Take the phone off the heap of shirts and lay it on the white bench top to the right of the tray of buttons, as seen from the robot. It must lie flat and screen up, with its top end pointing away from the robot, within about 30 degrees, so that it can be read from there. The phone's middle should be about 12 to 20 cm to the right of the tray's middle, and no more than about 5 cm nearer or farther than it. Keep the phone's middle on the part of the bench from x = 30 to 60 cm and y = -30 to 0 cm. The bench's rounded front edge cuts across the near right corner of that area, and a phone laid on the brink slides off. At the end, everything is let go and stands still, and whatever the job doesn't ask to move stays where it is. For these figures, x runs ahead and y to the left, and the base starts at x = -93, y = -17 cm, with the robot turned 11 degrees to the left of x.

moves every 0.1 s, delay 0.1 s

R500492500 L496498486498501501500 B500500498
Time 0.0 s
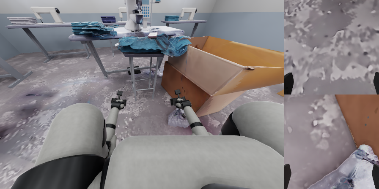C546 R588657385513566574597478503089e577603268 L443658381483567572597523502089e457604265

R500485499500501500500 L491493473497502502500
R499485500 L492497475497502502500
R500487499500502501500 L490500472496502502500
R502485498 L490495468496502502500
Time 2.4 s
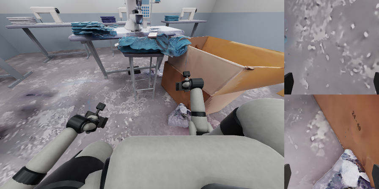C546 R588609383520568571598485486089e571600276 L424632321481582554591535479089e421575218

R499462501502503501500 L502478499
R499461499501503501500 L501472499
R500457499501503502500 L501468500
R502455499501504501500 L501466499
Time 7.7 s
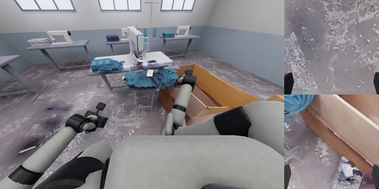C546 R587608382532568566590500456089e541597283 L424632320481582554591536478089e420574218

B515503508
B518504509
B519505510
B519505510
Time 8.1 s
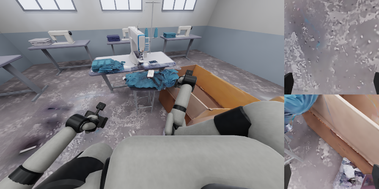C546 R587608382532568566590500456089e541597282 L424632320481582554591536478089e420574218

B518505510
B518505510
B518505510
B519505510
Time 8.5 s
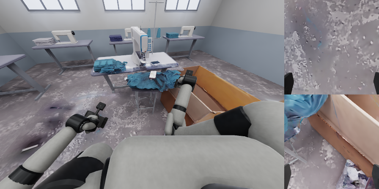C546 R587608382532568566590500456089e541597282 L424632320481582554591536478089e420574218

B519505510
B519505510
B519505510
B519505510
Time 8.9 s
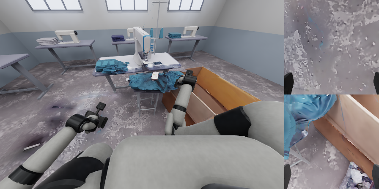C546 R587608382532568566590500456089e541597282 L424632320481582554591535478089e420574218

B519505510
B519505510
B519505510
B519505510
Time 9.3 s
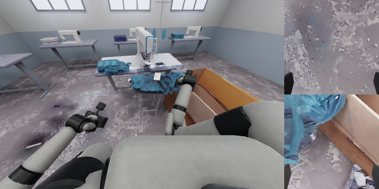C546 R587608382532568566590500456089e541597282 L424632320481582554591535478089e420574218

B518505510
B518505510
B518505510
B519505511
